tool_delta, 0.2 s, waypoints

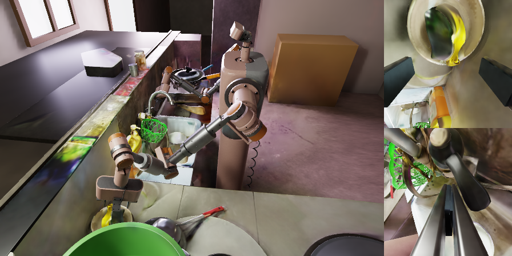R -232 745 1306, -26 62 -74, -54 55 64, 0. L -282 724 558, -31 93 21, -95 -28 -14, 78. Camera 1059, 0 56 83, 100 0 0

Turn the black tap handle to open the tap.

R505514499499500500500 L500500500500500500501
